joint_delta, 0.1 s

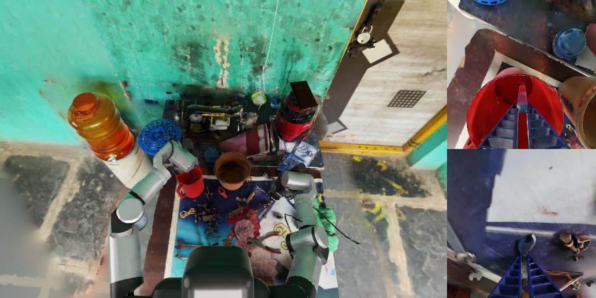R joints -57 -35 19 -40 -62 73 29, 513 -265 13, 14 23 -96, -85 53 0, 9. L joints -97 37 -79 -50 87 73 28, 573 126 184, 31 2 -95, 39 -92 10, 13. Camera 33 -45 1310, 50 1 -87, -1 -100 -1

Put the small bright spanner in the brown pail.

R500500500500500500500491 L515492496506495485500487
